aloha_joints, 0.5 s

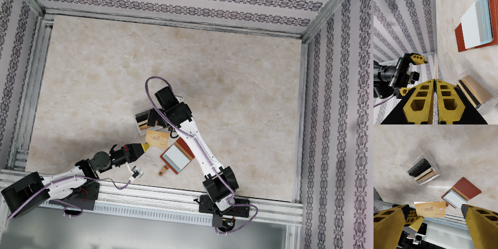R joints 36 105 99 -75 -13 41, 274 -47 176, -1 26 -97, -6 -96 -26, 92. L joints -51 72 9 52 7 99, 189 21 143, 50 -85 -18, 4 23 -97, 1. Camera 55 -150 1451, 18 2 -98, 11 -99 0
[-0.888, 1.250, 0.164, 0.911, 0.115, 1.731, 0.01, 0.633, 1.833, 1.730, -1.305, -0.221, 0.722, 0.99]

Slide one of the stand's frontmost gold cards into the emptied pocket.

[-0.906, 1.330, 0.119, 1.033, 0.106, 1.870, 0.00, 0.692, 1.868, 1.767, -1.315, -0.202, 0.719, 1.00]
